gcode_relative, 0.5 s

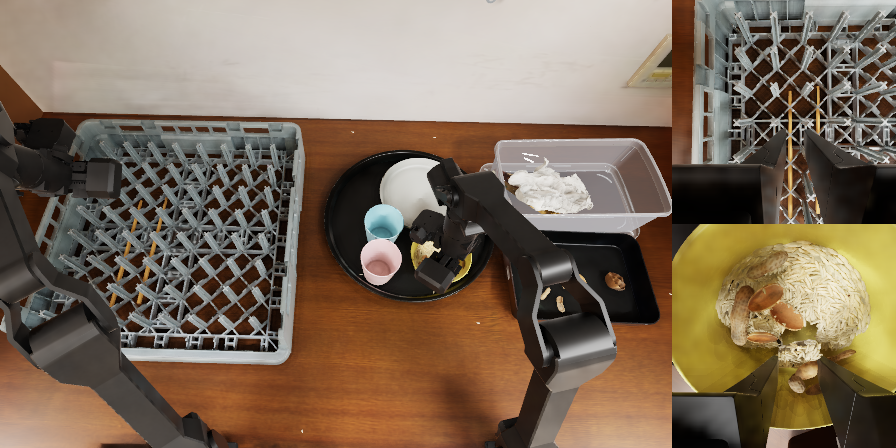R 347 -187 32, -10 -11 -99, 77 -63 -1, 27. L 434 477 200, 38 0 -92, -3 -100 -1, 13. Camera 56 40 805, 44 0 -90, 0 -100 -1

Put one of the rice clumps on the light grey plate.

T1 G91 G1 X1.2 Y0.7 Z73.0 A-0.1 B0.2 C0.0 S22.2
T2 G91 G1 X0.0 Y0.0 Z0.0 A0.0 B0.0 C0.0 S13.5
